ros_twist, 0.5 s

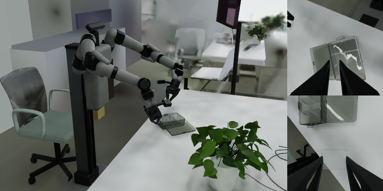R 452 -209 131, 1 50 -87, 65 -66 -38, 47. L 469 15 164, -21 -49 -84, -48 81 -35, 19. Camera 904 -1660 829, -32 88 -34, 94 34 0

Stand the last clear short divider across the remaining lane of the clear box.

right_twist: {linear: {x: -0.080, y: 0.143, z: 0.046}, angular: {x: 0.47, y: -0.04, z: 0.64}}
right_gripper: {position: 0.042}
left_twist: {linear: {x: -0.074, y: -0.055, z: 0.068}, angular: {x: -0.78, y: 0.12, z: -0.35}}
left_gripper: {position: 0.020}
